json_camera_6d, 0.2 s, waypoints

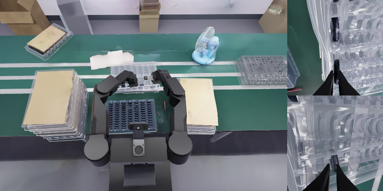R 89 -136 1498, -17 14 98, -8 -99 12, 10. L -71 -96 1445, 18 26 95, -11 -95 28, 8. Camera 1360, 1 -46 -89
{"right": {"position": [0.089, -0.136, 1.498], "rotation": [-0.981, 0.057, -0.183, -0.081, -0.989, 0.123], "gripper": 0.010}, "left": {"position": [-0.071, -0.096, 1.445], "rotation": [-0.977, 0.154, 0.146, -0.108, -0.953, 0.283], "gripper": 0.008}}

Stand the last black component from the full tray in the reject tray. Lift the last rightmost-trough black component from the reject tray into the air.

{"right": {"position": [0.089, -0.136, 1.498], "rotation": [-0.981, 0.057, -0.183, -0.081, -0.989, 0.123], "gripper": 0.005}, "left": {"position": [-0.076, -0.089, 1.459], "rotation": [-0.978, 0.158, 0.138, -0.113, -0.950, 0.292], "gripper": 0.002}}
